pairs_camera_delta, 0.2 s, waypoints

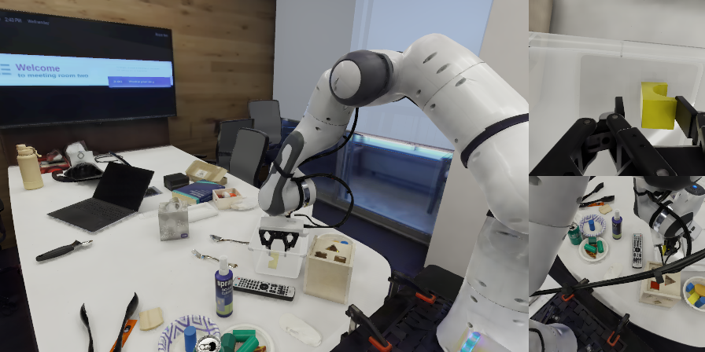R 47 275 1033, -3 94 33, -100 -6 8, 51. Camera 669, 3 -94 -33

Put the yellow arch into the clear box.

position x=+1 y=-17 z=-6 rotation rx=+0.1 ry=+0.1 rz=-0.4 grip=-1
